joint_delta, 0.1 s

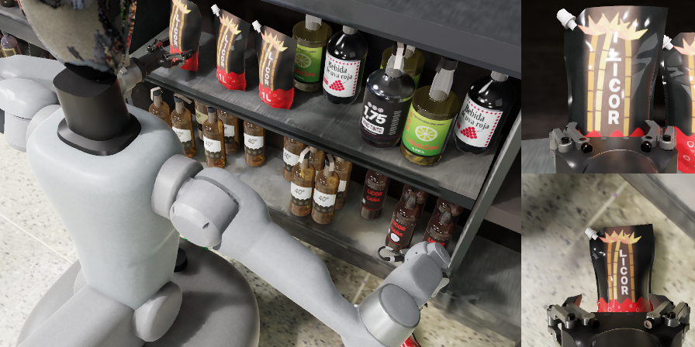R joints -53 23 -2 72 9 -33 -53, 331 -543 137, 3 7 -100, 68 -73 -4, 96. L joints -5 -5 63 -122 -72 -22 -29, 570 280 596, 98 -20 -1, -20 -98 0, 82. Camera -429 -575 1427, 58 35 -73, 52 -86 0

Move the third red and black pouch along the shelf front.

R521523481468469480509501 L500500500500501500500459
